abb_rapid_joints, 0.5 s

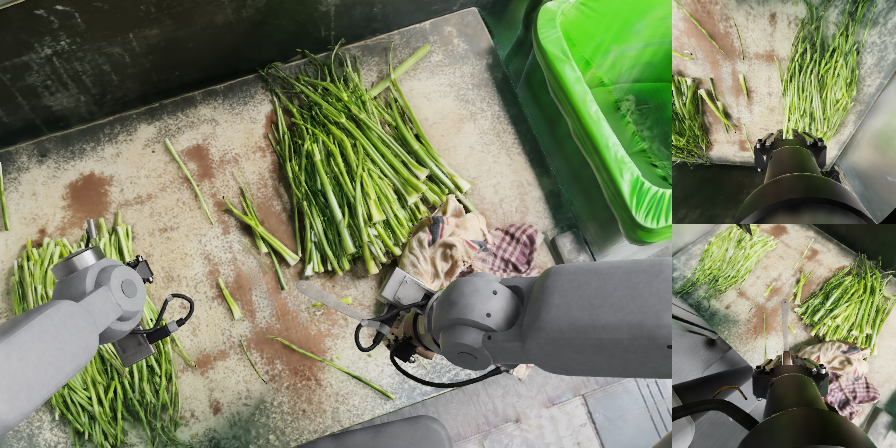R joints -97 -49 62 137 132 -34 19, 312 -97 110, 18 21 -96, 76 -65 0, 20. L joints 96 57 -44 -117 6 -5 33, 480 270 102, 38 11 -92, -28 96 0, 19. Camera 136 20 1163, 32 -7 -95, -21 -98 0
T_ROB_R: MoveAbsJ [-96.7,-49.5,61.8,137.0,131.7,-33.5,19.3], vmax, fine, tool0;
T_ROB_R: g_MoveTo 19.8;
T_ROB_L: MoveAbsJ [95.7,57.5,-44.4,-117.1,5.9,-5.3,33.2], vmax, fine, tool0;
T_ROB_L: g_MoveTo 19.4;

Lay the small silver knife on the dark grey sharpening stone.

T_ROB_R: MoveAbsJ [-73.2,-34.3,29.9,133.9,119.8,-40.3,11.6], vmax, fine, tool0;
T_ROB_R: g_MoveTo 3.4;
T_ROB_L: g_MoveTo 18.4;
